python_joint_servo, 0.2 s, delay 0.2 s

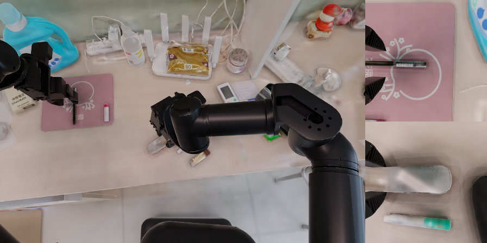R joints 87 -170 -74 -98 152 -43 -55, 379 79 23, -11 14 -98, -80 -60 0, 36. L joints 63 134 40 -62 143 63 22, 504 424 58, 8 1 -100, 12 -99 0, 40. Camera 167 11 849, 32 1 -95, 1 -100 -1
right.servo_j([1.512, -2.971, -1.299, -1.702, 2.646, -0.751, -0.959])
right.gripper.move(0.036)
left.servo_j([1.102, 2.342, 0.690, -1.076, 2.502, 1.097, 0.378])
left.gripper.move(0.040)

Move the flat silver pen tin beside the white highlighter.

right.servo_j([1.554, -2.967, -1.318, -1.695, 2.699, -0.756, -0.980])
right.gripper.move(0.028)
